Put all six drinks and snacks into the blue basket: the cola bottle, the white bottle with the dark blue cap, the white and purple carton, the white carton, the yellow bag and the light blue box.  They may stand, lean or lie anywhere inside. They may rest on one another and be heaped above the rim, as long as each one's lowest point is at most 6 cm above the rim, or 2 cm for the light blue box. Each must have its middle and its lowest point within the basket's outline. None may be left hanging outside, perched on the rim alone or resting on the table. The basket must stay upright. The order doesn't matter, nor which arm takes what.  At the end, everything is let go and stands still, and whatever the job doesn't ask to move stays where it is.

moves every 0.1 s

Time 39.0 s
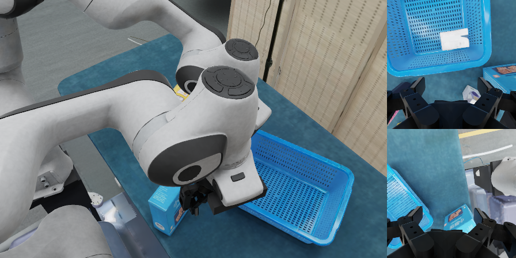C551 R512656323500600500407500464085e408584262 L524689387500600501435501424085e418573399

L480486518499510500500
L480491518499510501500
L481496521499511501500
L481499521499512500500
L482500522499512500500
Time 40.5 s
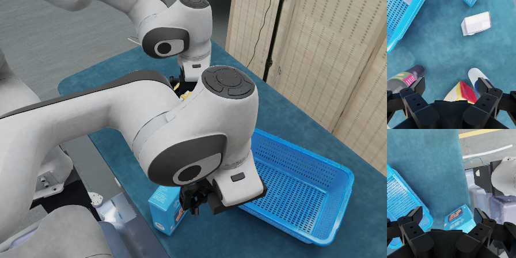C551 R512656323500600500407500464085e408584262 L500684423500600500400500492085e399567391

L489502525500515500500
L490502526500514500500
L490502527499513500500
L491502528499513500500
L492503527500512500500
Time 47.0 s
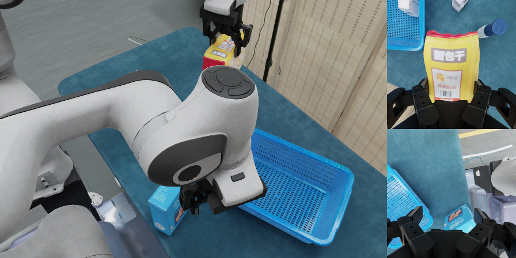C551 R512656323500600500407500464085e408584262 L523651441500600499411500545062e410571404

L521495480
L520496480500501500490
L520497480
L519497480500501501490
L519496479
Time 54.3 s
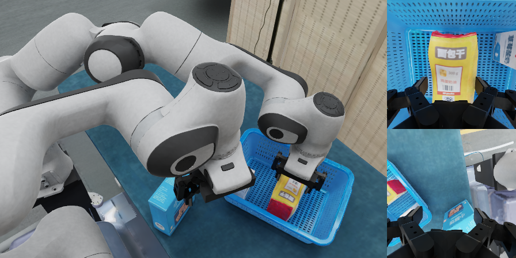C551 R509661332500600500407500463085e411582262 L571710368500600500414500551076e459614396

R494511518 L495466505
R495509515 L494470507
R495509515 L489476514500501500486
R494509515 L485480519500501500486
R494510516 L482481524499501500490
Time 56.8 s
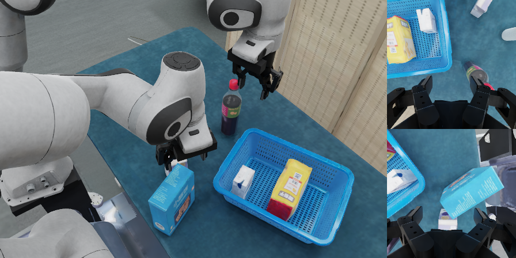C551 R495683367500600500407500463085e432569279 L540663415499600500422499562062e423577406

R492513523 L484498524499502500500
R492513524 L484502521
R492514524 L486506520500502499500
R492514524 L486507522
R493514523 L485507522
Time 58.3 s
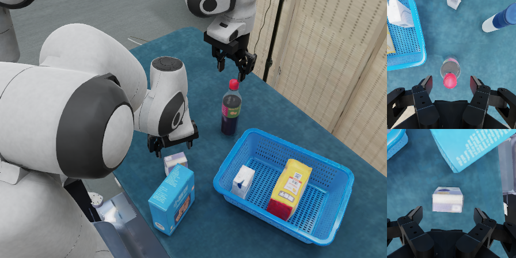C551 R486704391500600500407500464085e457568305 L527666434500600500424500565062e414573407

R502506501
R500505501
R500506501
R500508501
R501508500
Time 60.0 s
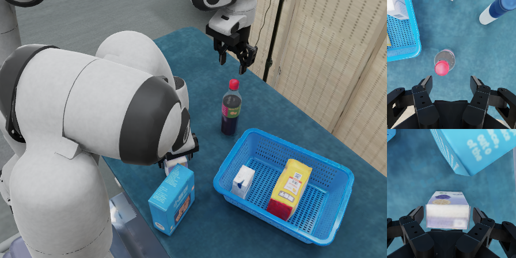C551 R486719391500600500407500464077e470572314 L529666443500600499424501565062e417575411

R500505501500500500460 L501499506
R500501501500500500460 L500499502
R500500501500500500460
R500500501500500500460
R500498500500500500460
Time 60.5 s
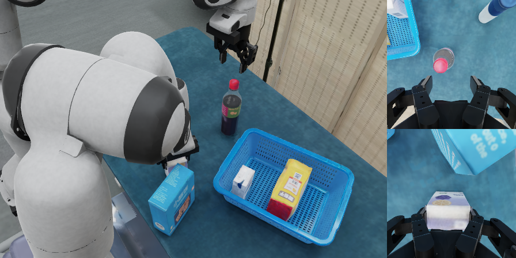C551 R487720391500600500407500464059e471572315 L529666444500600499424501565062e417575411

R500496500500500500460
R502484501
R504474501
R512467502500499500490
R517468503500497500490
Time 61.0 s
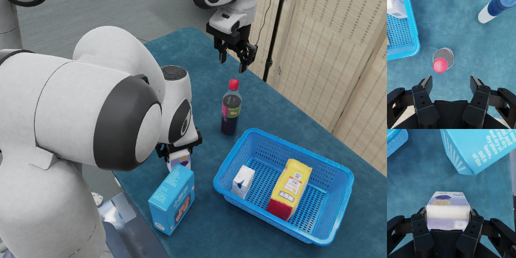C551 R490710392501600500407501463058e464569310 L529666444500600499424500565062e417575411

R521470504500497501490
R512481503
R512481502500497501490
R517479502500496500490
R526469502500496500490
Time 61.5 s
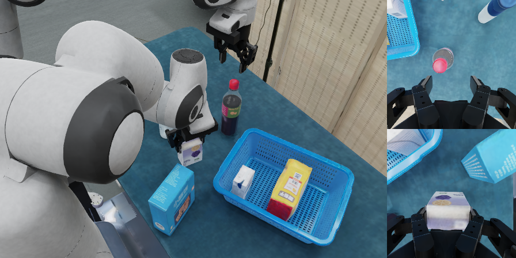C551 R499698393501600500409501458059e460568305 L529666444500600499424500565062e417575411

R517477502499497500490
R513481501500496501490
R517479500500494501490
R526470499500493501490
R517479499500496501490
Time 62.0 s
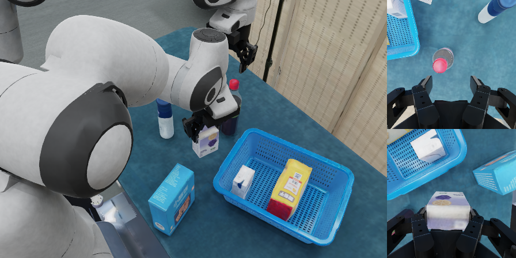C551 R510686393500600500413500450058e459567302 L529666444500600499424500565062e417575411

R514488499500495501490
R518491497500492500490
R529490495500490500490
R531493494500489501490
R526499493500489501490
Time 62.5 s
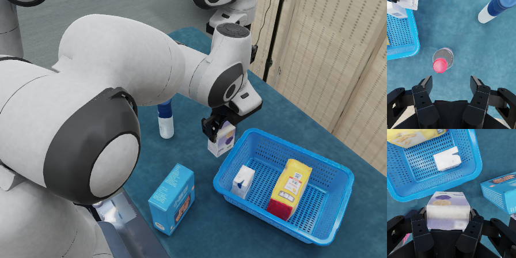C551 R520683391500600500421500438059e461567302 L529666444500600499424500565062e417575411

R526499492500489500490
R526498490500489500490
R526499488500489500490
R525499487500490500490
R524498486500491500490
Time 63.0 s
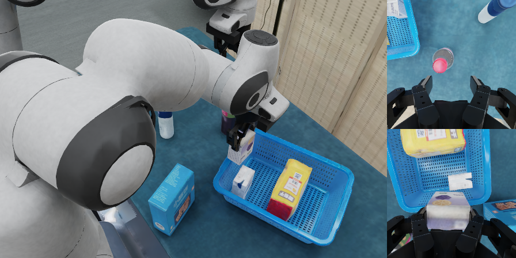C551 R535683384500600500436500423059e466568303 L529666444500600499424500565062e417575411

R522498485500492501490
R523498483500493501490
R522499482500494500490
R519499483500494500490
R511499490500496500490
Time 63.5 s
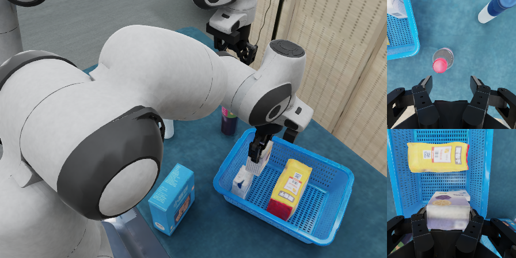C551 R546683375500600499445499417059e468568302 L529666444500600499424500565062e417575411

R509501492
R508502492501498500490
R510503490
R509503491501498500490
R503501498
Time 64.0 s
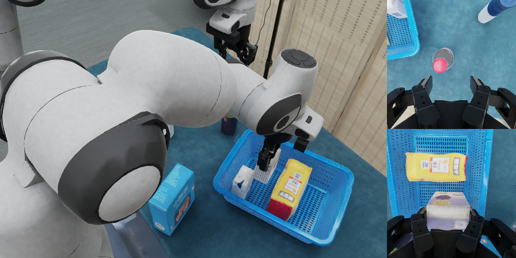C551 R550685371500600500447500415059e470568301 L529666444500600499424500565062e417575411

R501502500
R501503499
R502505497
R503505497500499500490
R503505497
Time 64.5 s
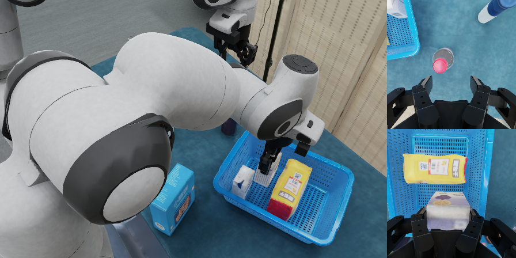C551 R551687370500600500447500415059e471569301 L529666444500600499424500565062e417575411

R502503499
hold
hold
R500498501
R500498501
hold
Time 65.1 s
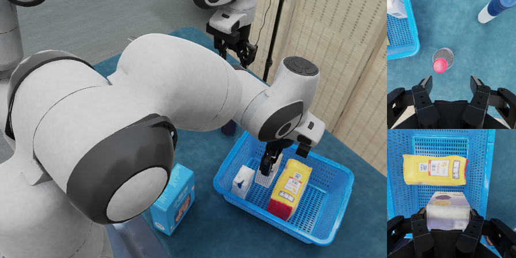C551 R552688369500600500448500415059e472569302 L529666444500600499424500565062e417575411

hold
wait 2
R500509500 L503504492
R500520500 L505509484
R501530500 L507518481
R502532499 L506524485
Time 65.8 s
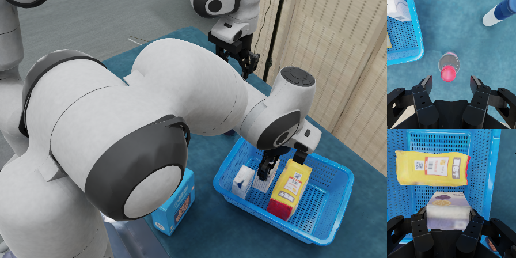C551 R551694369499600500448500415059e475570303 L530669438499600500424500565062e418575411

R502529499 L504526495
R501528499500499499490 L503525499
R501530500 L502518501501501500460
R501530499 L501513500501501500460
R502528500 L502506500500500500460
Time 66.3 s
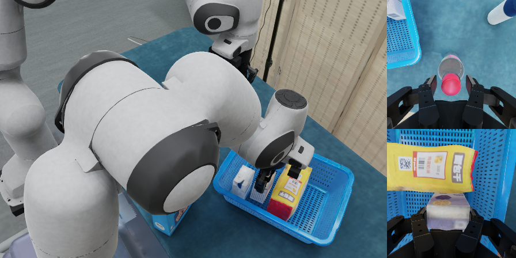C551 R551711369500600500449500414059e484574307 L531680437499600500424499565044e421577413

R502526500 L502502500500500499460
R501519501 L502501501500500499461
R501514500 L501500500500500500471
R502506500500500500518 L500498500500500500473
R501502500500500500518 L500496500500500500473
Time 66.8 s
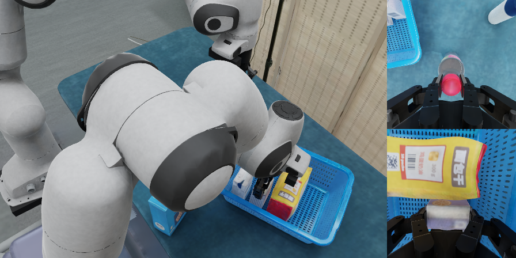C551 R551718369500600500449500414062e489577309 L531680437500600500424500565027e421577413

R501489501500500500518 L501496500500500500473
R500478500500500500513 L501497500
R498467499 L501490500
R496465499500501500500 L501483500
R495466498500502501500 L501476500
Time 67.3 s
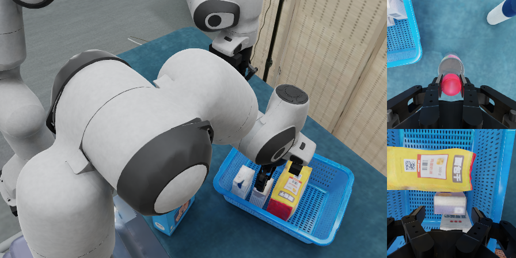C551 R551704369500600500448500415077e480572305 L531677437499600500424499565027e420577412

R496480499 L501484499
R486476496500505501500 L502472497
R475469495500510500500 L502455496
R471469494500511500508 L504444492
R477482496500509500508 L503453488
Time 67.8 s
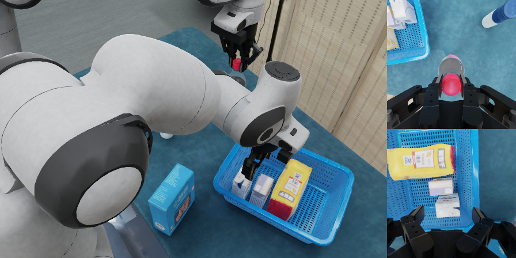C551 R542689367500600500437500422082e465567299 L532657435500600501424499565027e417574408

R485501496500508501506 L505470486
R492503497500506500500 L505482492
R484498497500510499500 L506478487
R475499496500516500500 L507477479499501500490
R470502494500518500500 L510482471
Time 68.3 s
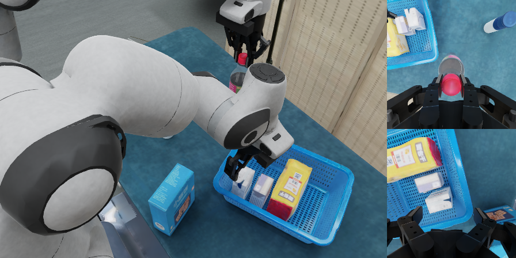C551 R535689366499600500425500434085e459566297 L534649428499600500425500566027e417574406

R474501495500519499500 L511489472500502500490
R478501496500519499500 L510499475
R478502496500519500500 L511500475500502500490
R479502497500519500500 L511496473
R480502496500519500500 L511495474500502499490
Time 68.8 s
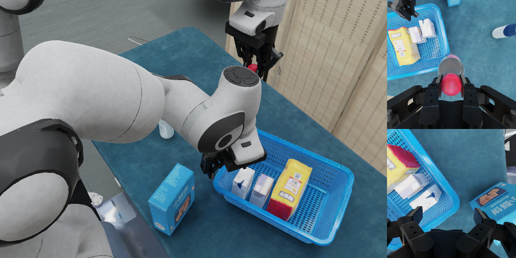C551 R522689363500600500405500468085e447566293 L539646412499600500427500569027e420575404

R480502496500519500500 L511497474
R480501496500519500500 L511498475500502500490
R479501496500519500500 L511498474
R478501496500519500500 L511497474500501500490
R478502495500519500500 L511498474
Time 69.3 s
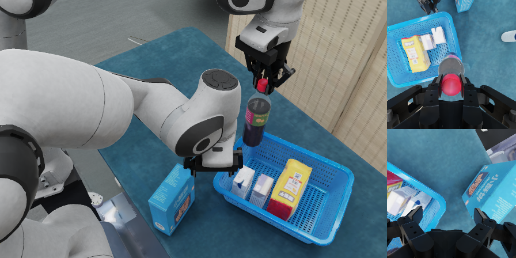C551 R511689361500600500400500503085e438567289 L544646398499600500429500571027e424577403

R477502495500519500500 L510500474500501500490
R475502495500519500500 L509504479
R473501495499519499500 L507506484
R471501495499517499500 L504503494
R473501495500514500500 L503499499
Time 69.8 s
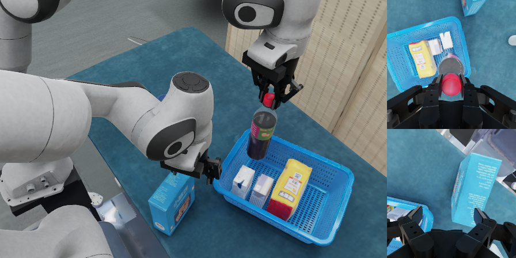C551 R500689359500600500406500533085e427570284 L547649390499600499430499571027e428579402

R483502496501509500500 L502497501
R488502496500507500500 L501497501
R487501498500507500500 L501498500
R485501498500506500500 L501498500
R488500497500504499500 L501498500
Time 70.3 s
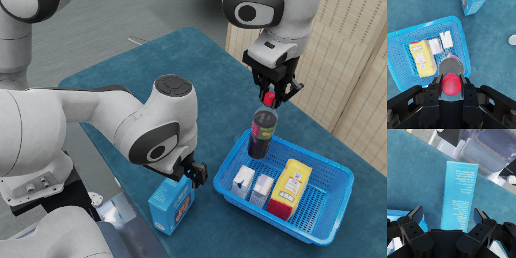C551 R491690358500600500411500546085e419574278 L547649390499600500430500571027e428579402

R493502497500503500500
R494501498500503500500
R493501499500503500500
R492501498500503500500
R492501498500503500500
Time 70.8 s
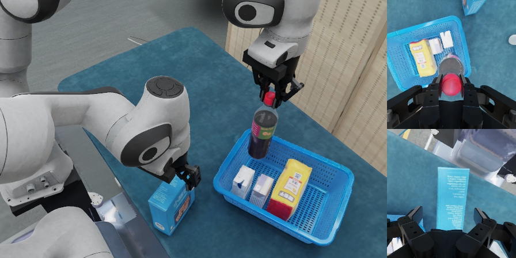C551 R487690357500600500414500551085e417576276 L547649390499600500430500571027e428579402

R494501498e491505500
R497501499e493504502
hold
R502501499
hold
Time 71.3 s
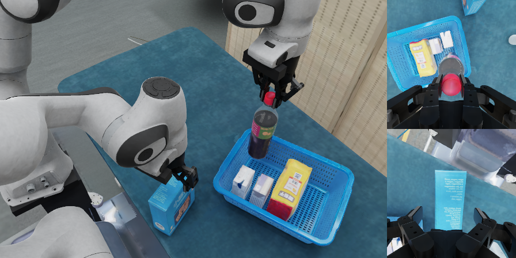C551 R486690357500600500414500551085e414577276 L547648390499600500430500571027e428579402

hold
hold
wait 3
R500510500500501500500 L500510499
R500520500 L500520499
R500527500 L501530498
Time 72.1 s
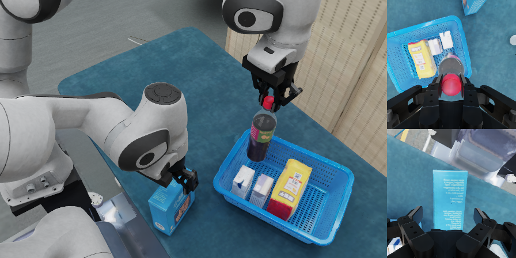C551 R486693357500600500415500552085e417575278 L547652390499600500430499571027e428579402

R500526501 L502531499
R500518501500501500460 L502528499
R500513500500501500460 L501528499
R500506500500501499460 L501529498
R499502500500500499460 L501530498500501499490
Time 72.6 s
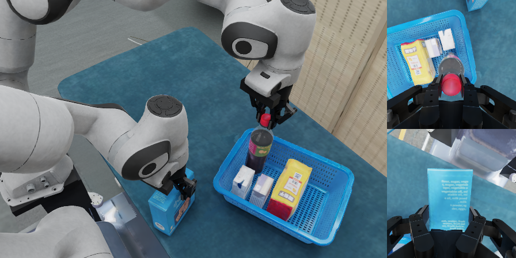C551 R487702357500600500415500553063e424571284 L547667389499600499430500571027e431581404

R499500500500500500460 L501528499
R500499500500500500460 L500525500
R500498500500500500460e491504501 L500518501
R500496500500500500460e489505500 L500513500
R500496500500500500460 L500506500501499500514
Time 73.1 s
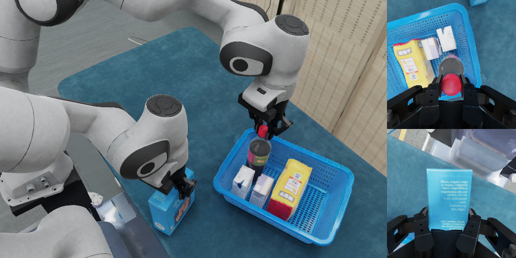C551 R486701357500600500415500553053e421573284 L548679388499600499431500572027e433583405

R499497500 L500503500501499500514
R499489500 L500489500500500500514
R499478500 L499478501500500500507
R499458500 L493464503
R499448500 L488458505
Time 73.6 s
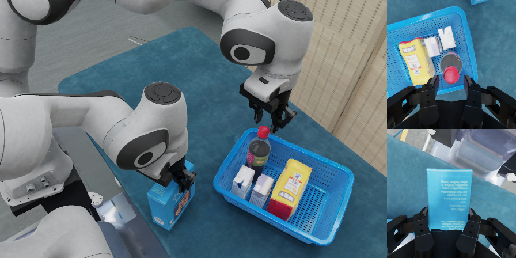C551 R486690357500600501415500553053e414577278 L547667389500600501430500572041e430581403

R501450499 L484474508499501501536
R502459499 L483493510499501501536
R504466498 L483507509499501500532
R503478498 L489504505499500499523
R512480499e495502507 L488501505500500500514
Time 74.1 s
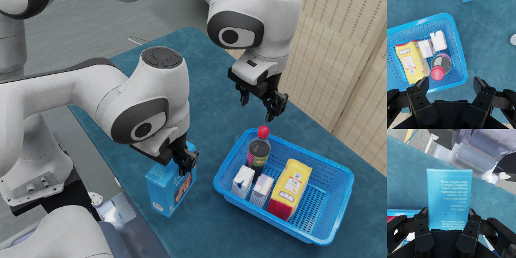C551 R488672357500600501415500553053e407582273 L541662393500600500431500572075e423576402

R521481498e501496515 L486505507
R530472499 L482510510499501500500
R517480500 L488506507
R516486500 L488505505
R521486499 L487506505
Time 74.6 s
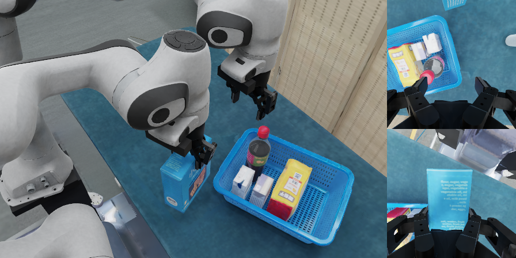C551 R498664357500600500415500553052e409580278 L535664397500600500432500573077e418573400

R532477499 L483509510499501500500
R522484500 L487506508
R518487499 L485507508
R520486500 L480509510500501500500
R529483500 L474512516500502500500
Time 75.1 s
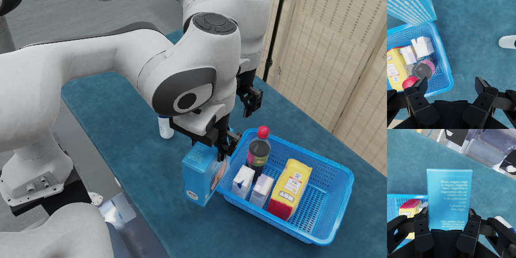C551 R511655356500600501415500553052e416575284 L527667402500600500433500575077e412571398

R530488499 L474512516
R526496499 L476511514499502500500
R526499500 L475511514
R527502500 L475511514500502500500
R529504500 L474511514500502499500
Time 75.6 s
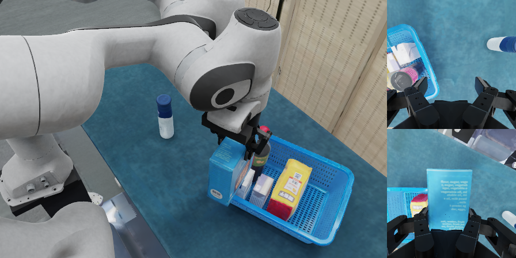C551 R525655356500600500415500553052e427570290 L515671409499600500436499577077e403568393

R528504500 L475511514500502499500
R527503500500499500490 L474511515499502499500
R527503500 L475511515499502500500
R528504500 L475511515
R528504500 L475511515500502500500
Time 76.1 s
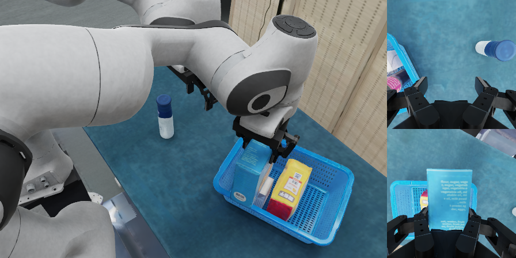C551 R540657356499600501415499552052e440567294 L503676417499600500439500580077e396567388

R527504500 L475511514
R527503500 L475511514500502499500
R527503500 L475511515
R528504500499499499490 L474511515
R528504500 L474511514499501500500
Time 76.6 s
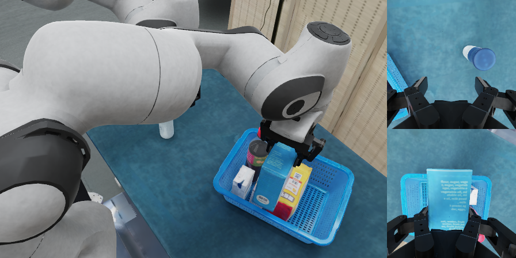C551 R554660355500600500414500552052e454566296 L491680424499600500442500581077e391566385

R527504501 L475510514
R527503500 L475510515500501500500
R528503500 L475510515
R528504500 L474511514
R528504501 L478510512500501499500
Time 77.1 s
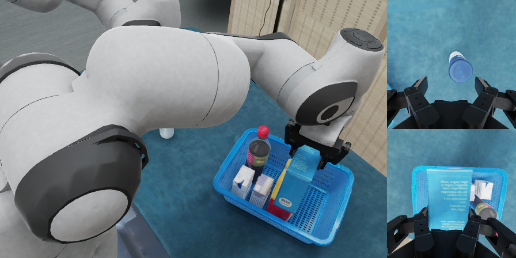C551 R568663355500600500414500552052e467567297 L479684431499600500443499582077e386566382

R527504500 L482508510
R527503500 L490505505
R525503501 L495502502
R516502501 L499502500
R512503501 L498502499
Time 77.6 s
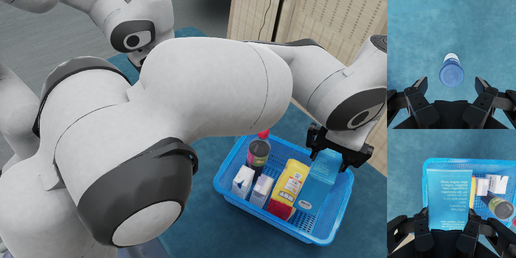C551 R579666355500600500414500552052e479570298 L476685433500600500444499583077e385566382

R510504500 L498502499
R513505500 L498502499
R511505500 L499501500
R506501501
R502501502
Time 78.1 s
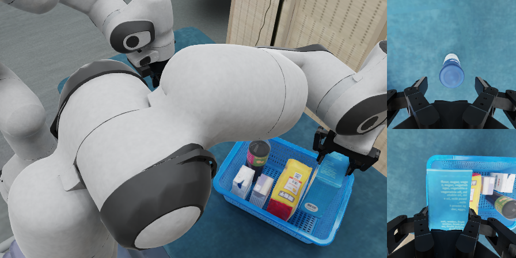C551 R584668355500600500414500552052e483572298 L476686433500600500444500583077e385566382

R502503501
R503506501
R504506501
R503505501
R501501501
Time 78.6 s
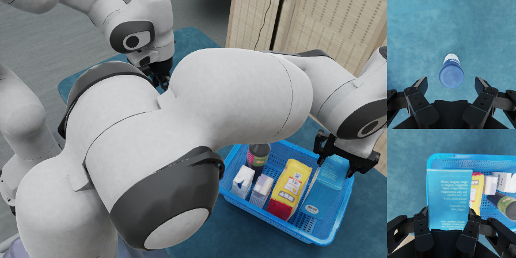C551 R585671355500600500414500552052e485573298 L476686433500600500444500583077e385566382

hold
R500498500
hold
hold
hold
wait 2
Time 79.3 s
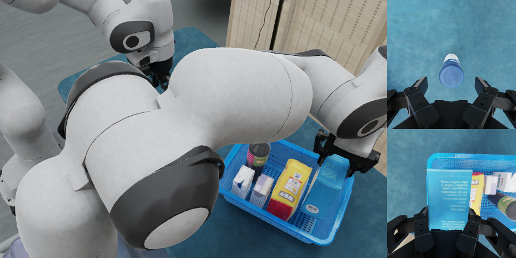C551 R585671355500600500414500552052e485573298 L476686433500600500444500583077e385566382

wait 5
R500509500 L500509500
R501519501 L501518501
R501529501 L501525501
R502530501 L502524501
R502528500 L501516501500500500460
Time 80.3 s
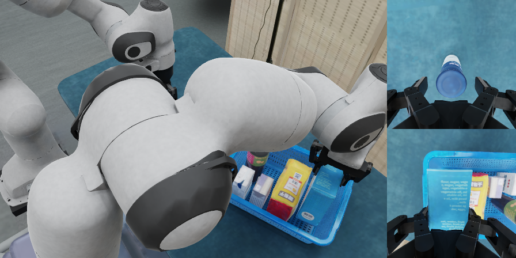C551 R585682355500600500414500552052e489575299 L476695433500600499444500583075e390566386

R502527501 L501512500500500500460
R501529501 L501506501500500500460
R501529501 L501503500501500500460
R501526501 L500500500501500501460
R501524501 L500500500501500501460
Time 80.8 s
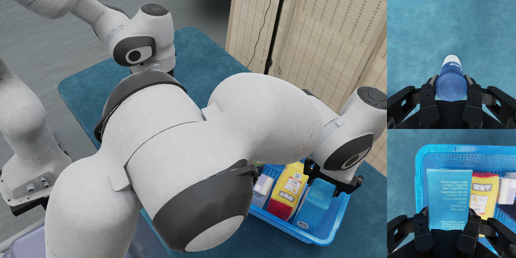C551 R585696355500600500414500552052e495578300 L476697433500600500444500583042e391566388

R501518501 L499498500500500501460
R501513500 L499496500500500500460
R502505501500500500514 L500485500500500500460
R501502501500500500514 L502475500
R501490501500500500514 L512464503
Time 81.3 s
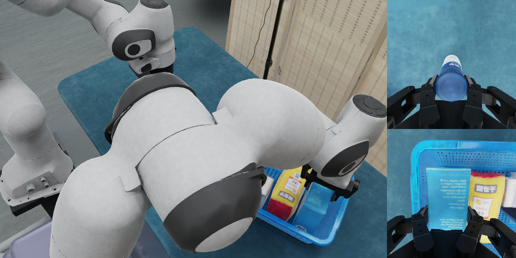C551 R585700355500600500414500552058e497579300 L476692434500600500444500583042e389566385

R500480500500500500508 L523461506
R500469498 L525472507
R499466497 L520485506
R500470496 L515494505
R503475487 L519490505
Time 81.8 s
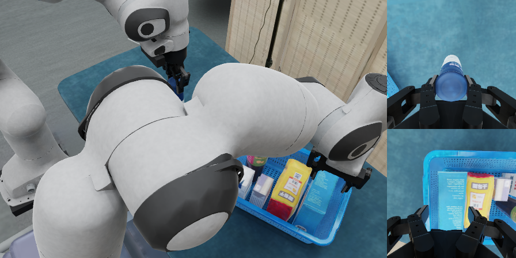C551 R586685353501600499414501552066e490575299 L487679437500600500444501583042e391566387

R505479480 L523485506
R506487473 L526485505
R505493475 L526487505
R504500477 L525487504
R506501476 L524485504500501501490
